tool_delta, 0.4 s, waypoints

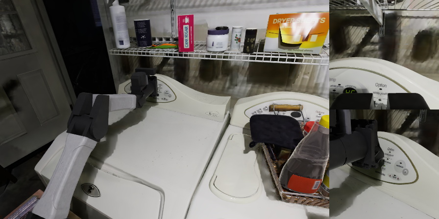R -69 389 874, 34 5 94, 94 0 -34, 0. Camera 504, -3 51 86, 100 7 0

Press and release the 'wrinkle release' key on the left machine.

R481498507500496500500
